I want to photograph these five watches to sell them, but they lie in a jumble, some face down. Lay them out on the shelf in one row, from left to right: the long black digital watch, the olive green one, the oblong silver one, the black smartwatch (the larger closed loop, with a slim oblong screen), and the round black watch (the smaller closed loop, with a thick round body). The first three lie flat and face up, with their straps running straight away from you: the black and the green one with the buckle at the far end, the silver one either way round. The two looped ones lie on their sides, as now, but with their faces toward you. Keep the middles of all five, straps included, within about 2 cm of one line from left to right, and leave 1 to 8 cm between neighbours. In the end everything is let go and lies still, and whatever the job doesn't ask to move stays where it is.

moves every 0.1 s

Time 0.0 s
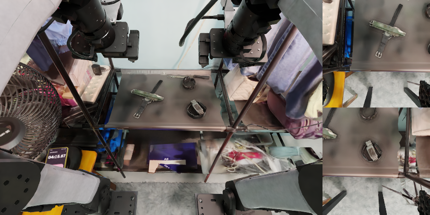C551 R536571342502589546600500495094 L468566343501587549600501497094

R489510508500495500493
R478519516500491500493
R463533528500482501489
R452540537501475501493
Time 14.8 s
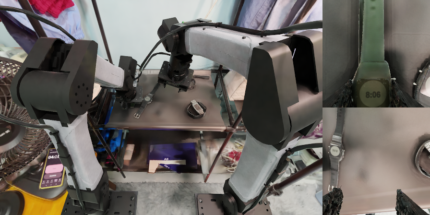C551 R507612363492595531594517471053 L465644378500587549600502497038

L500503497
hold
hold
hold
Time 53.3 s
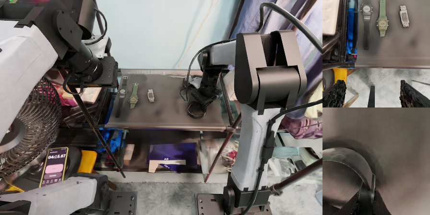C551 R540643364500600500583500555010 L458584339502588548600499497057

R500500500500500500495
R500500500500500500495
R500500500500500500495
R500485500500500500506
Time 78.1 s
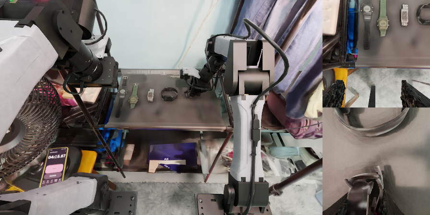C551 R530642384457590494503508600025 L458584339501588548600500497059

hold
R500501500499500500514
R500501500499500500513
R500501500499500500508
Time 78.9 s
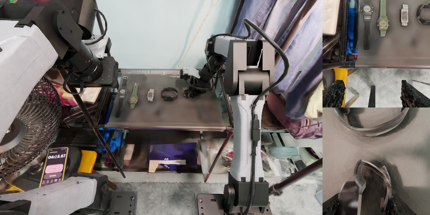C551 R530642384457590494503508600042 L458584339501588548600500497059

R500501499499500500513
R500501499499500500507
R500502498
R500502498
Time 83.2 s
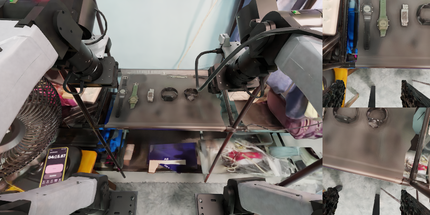C551 R540589338492589545599504511061 L458584339501588548600500497059

R517480488502521497500
R513483497504513496500
R510483501506509496500
R509482503507506496500
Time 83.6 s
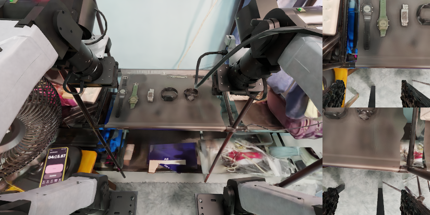C551 R541589336497590543600503501061 L458584339501588548600500497059

R507482504507505496500
R506483504507504497500
R504488502505503498500
R503494501503501499500
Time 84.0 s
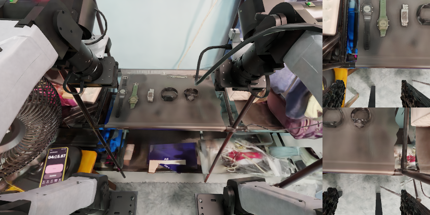C551 R543585336501588548600501496061 L458584339501588548600500497059

R501498501
hold
hold
hold
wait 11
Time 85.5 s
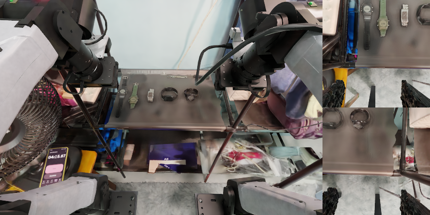C551 R543585337502588548600500497061 L458584339501588548600500497059

hold
hold
hold
hold
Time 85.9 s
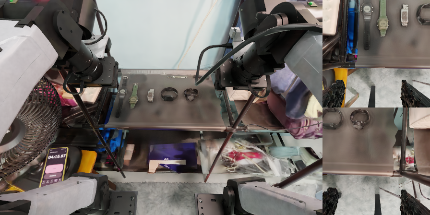C551 R543585337502587548600500497061 L458584339501588548600500497059

done
